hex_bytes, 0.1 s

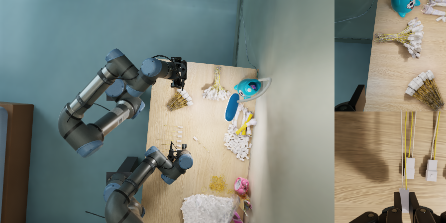R 106 1953 -310, 0 100 0, 2 0 100, 11. L 83 1562 138, 49 87 -2, -2 -1 -100, 87. Camera 1995, 0 100 -3, 100 0 0

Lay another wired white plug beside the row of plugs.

8417D18108027FE825FEF800800800800800800008
